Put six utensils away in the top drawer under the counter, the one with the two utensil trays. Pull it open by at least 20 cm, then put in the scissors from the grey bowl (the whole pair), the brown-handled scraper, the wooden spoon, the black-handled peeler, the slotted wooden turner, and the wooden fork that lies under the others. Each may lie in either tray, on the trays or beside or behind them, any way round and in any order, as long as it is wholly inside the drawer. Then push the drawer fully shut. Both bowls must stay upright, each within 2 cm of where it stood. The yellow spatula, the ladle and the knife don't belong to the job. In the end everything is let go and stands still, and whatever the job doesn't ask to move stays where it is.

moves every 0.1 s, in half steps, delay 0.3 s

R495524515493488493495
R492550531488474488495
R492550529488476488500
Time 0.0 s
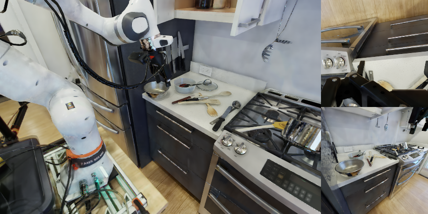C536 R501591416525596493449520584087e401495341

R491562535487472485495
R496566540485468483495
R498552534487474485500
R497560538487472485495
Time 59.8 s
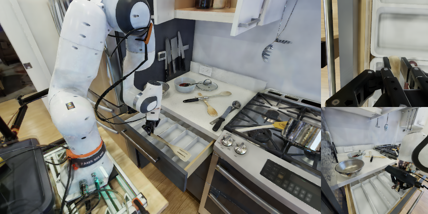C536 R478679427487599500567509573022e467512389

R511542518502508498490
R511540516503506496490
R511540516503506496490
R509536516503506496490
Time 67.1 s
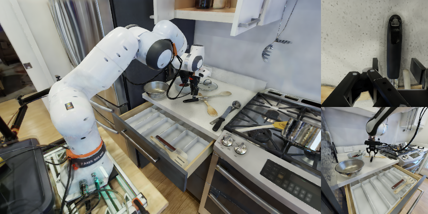C536 R552652490501600500493500600052e484541400

R496500501
hold
hold
hold
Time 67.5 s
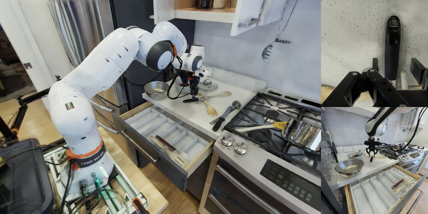C536 R551652491500600500491500600052e484542401

hold
hold
R504512501
R509526506
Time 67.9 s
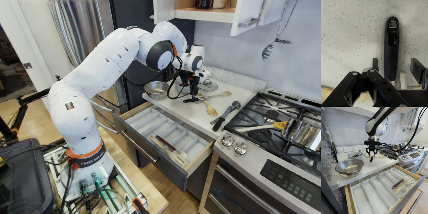C536 R551652491500600500491500600052e484542401

R509538506
R509546506
R507544505
R509538508
R508528510
R510520510
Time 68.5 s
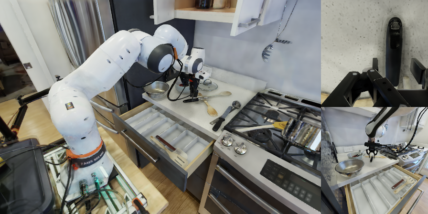C536 R551657491498600500491500600052e485545402

R508514510
R509512508
R509510508
R507508505
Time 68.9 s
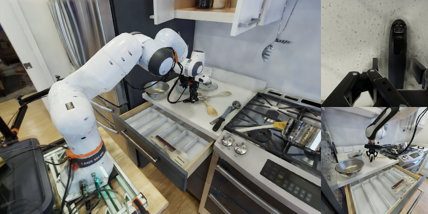C536 R551661490497600499492501600052e486548402

R507508505503500494460
R507506505501500494460
R507506505501500494460
R507506505501500494460
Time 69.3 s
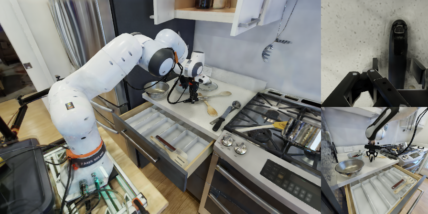C536 R551661490497600499492501600051e486548402

R507504505503500494468
R507504505501500496473
R504504501501500496473
R502502500500500498473
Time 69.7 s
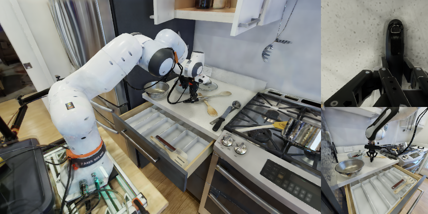C536 R551662491498600499492500600027e486548403

R489468492500496500490
R475434481498492502490
R444408461497482504490
R414386441497476506490
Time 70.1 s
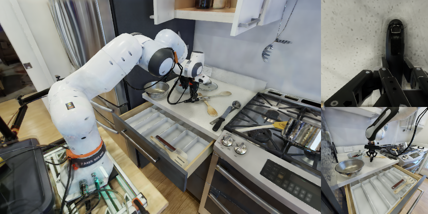C536 R551662491499600500491500600026e485547403

R398394426495474505490
R392412414495474505490
R393432412495476505490
R416454427497482506490
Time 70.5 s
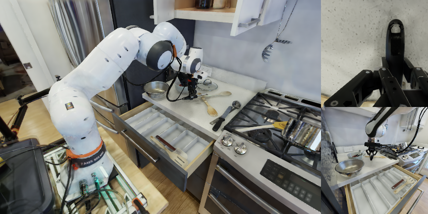C536 R547653490498600500485499599026e483540400

R418460429497482506490
R413462431499480506490
R406458429499480506490
R422460440499484504490
